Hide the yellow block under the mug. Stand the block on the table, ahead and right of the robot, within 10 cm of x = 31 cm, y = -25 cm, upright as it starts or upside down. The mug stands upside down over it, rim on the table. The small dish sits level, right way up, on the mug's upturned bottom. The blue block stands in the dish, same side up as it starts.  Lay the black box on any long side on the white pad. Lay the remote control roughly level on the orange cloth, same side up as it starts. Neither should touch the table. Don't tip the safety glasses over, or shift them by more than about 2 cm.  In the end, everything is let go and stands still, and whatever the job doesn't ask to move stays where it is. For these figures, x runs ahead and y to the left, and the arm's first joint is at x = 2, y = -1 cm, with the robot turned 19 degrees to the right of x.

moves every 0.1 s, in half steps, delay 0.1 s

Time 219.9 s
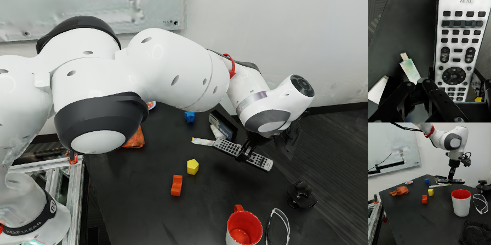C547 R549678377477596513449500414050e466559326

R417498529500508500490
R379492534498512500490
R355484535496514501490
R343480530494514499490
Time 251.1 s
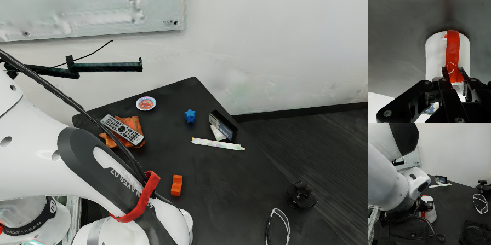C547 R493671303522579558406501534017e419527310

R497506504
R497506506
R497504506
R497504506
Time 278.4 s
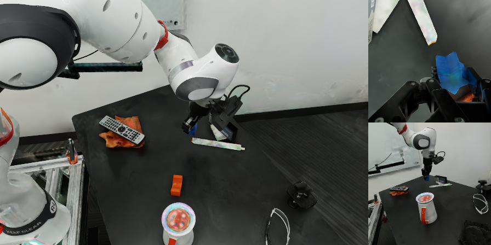C547 R506669397476596515444499417042e441537333

R466458347499504496490
R468456347499504496490
R466456347500504498490
R466454347500504498490
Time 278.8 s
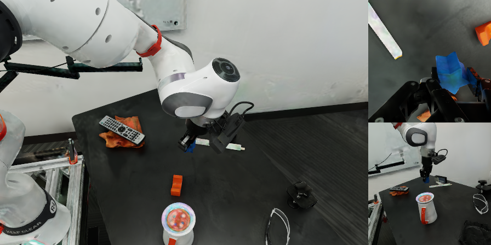C547 R504664375478596517440500420042e429530327

R466452349500504498490
R467452353500504500490
R467454355500504500490
R469454357500504500490
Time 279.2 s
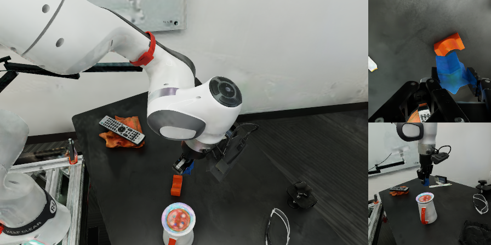C547 R501659351479596518437501422042e418526324

R471456356500504500490
R471456354500504500490
R472472364
R474486376496500501490
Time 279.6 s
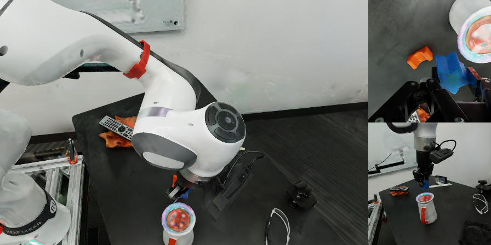C547 R499653330481596520433502426042e411525321

R480520420
R482546456496496502490
R490554483496494502490
R497554490496494502490
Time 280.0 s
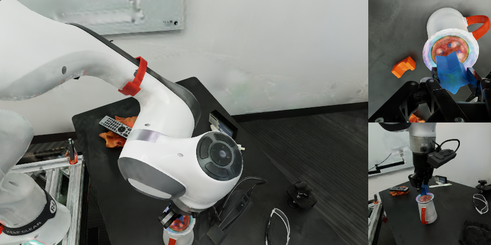C547 R496655318482596521431502427042e410525319

R503538492496494502490
R505524493496494501490
R507512493496494501490
R505508493496494499490
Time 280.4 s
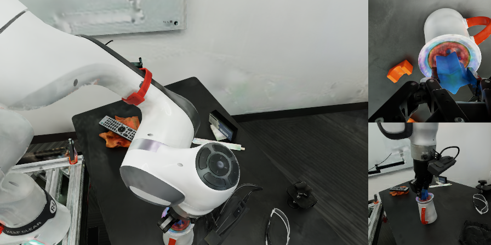C547 R495659318481596521431502427043e413525319

R505508493496494499490
R505508493496494499490
R503508496
R502508498
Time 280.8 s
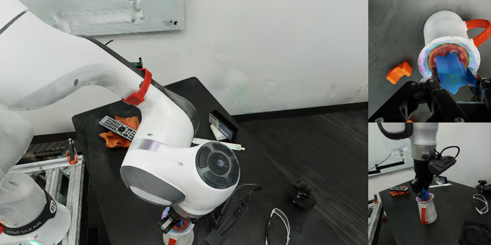C547 R496660317481596519432501427043e413525319

R502506500
R502506500
R502506500
R502506500
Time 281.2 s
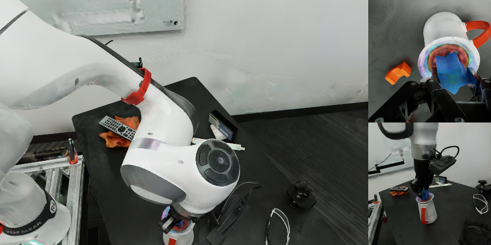C547 R496660317481597518433501426043e413525319

R500506500
R500506500
R500506500
R500506500
R500506500
R500506500502500502530
R500506500502500502530
R500506500500500502530
R502502500500500502523
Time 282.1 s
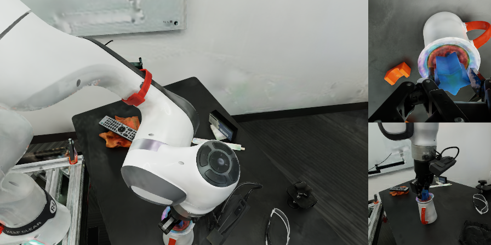C547 R496661317480596518433501425054e413525319

R504466499500500500514
R506434497
R502394498
R494362499
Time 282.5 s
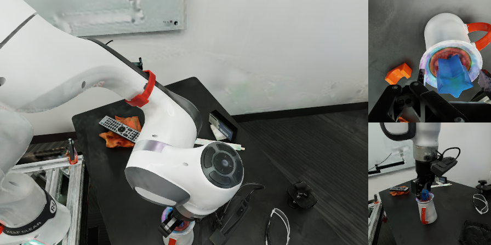C547 R497659317480596518434501425073e414525318

R490360499
R486372500
R482414502
R480450503
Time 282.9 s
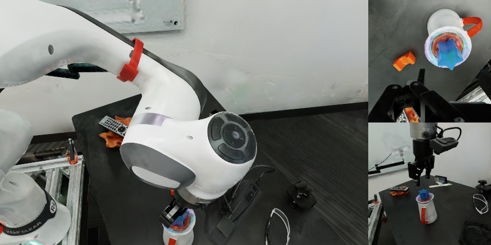C547 R498643316481596519435502424073e406524320

R480474503499506504500
R482484502499506504500
R484486502499506504500
R486486502
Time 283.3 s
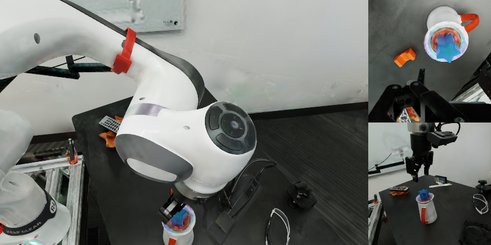C547 R497640317481596519434502425073e403524321

R490486501
R494488501
R498494500
hold
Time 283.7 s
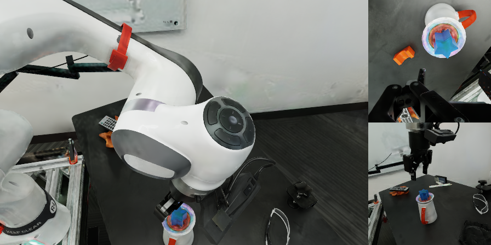C547 R496638317480596519433501426073e401524321

R498504500
R498506500
R498506500
R500504500
hold
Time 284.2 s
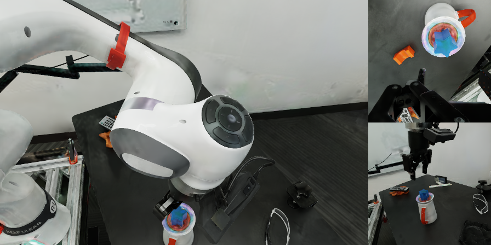C547 R496638317480596519433500426073e401524321

hold
hold
hold
hold
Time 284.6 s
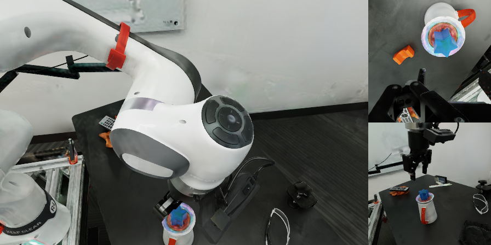C547 R496638317480596519433500426073e401524321

hold
hold
hold
hold
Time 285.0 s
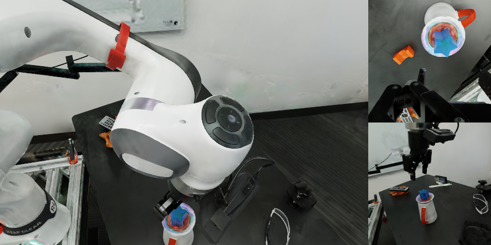C547 R496638317480596519433500426073e401524321

hold
hold
hold
hold
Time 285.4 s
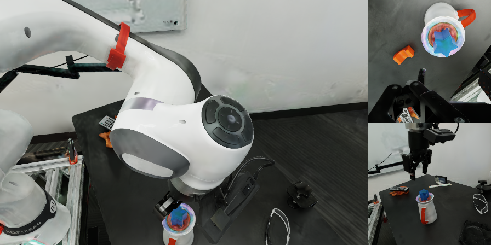C547 R496638317480596519433500426073e401524321

done
